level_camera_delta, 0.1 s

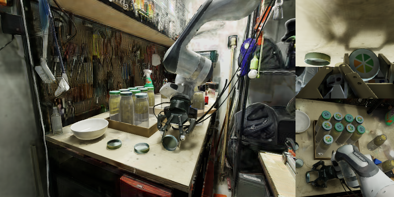R 73 237 452, -33 70 -63, 89 0 -45, 50. Camera 262, 0 19 98, 100 1 0

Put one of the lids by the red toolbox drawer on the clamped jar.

R502502499501500499460
